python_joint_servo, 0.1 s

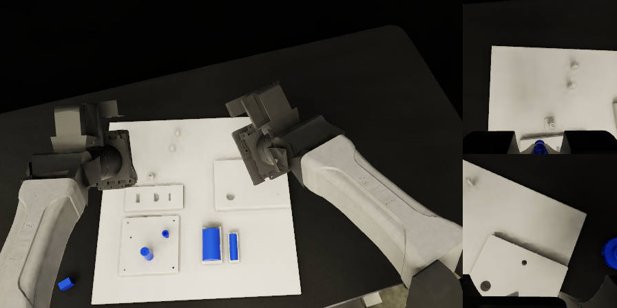R joints 14 109 86 -39 6 3, 421 -164 81, 48 1 -88, 14 -99 7, 51. L joints -14 125 104 -39 10 -3, 485 98 66, 45 -29 -84, -28 -95 17, 11. Camera 146 -5 777, 42 -12 -90, -29 -96 0
right.servo_j([0.239, 1.905, 1.504, -0.685, 0.103, 0.052])
right.gripper.move(0.051)
left.servo_j([-0.238, 2.176, 1.822, -0.674, 0.168, -0.054])
left.gripper.move(0.011)

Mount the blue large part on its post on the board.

right.servo_j([0.052, 1.831, 1.464, -0.556, 0.028, 0.003])
left.servo_j([-0.265, 2.206, 1.858, -0.612, 0.212, -0.091])
left.gripper.move(0.000)
